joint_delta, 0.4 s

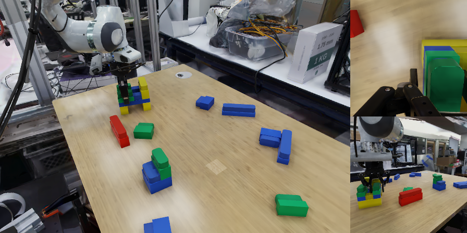R joints 36 32 5 -107 -5 140 62, 486 415 66, 0 0 -100, 33 94 0, 48. Camera 222 -383 512, 44 71 -56, 83 -55 -5

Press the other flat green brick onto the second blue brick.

R499455503502506449502505
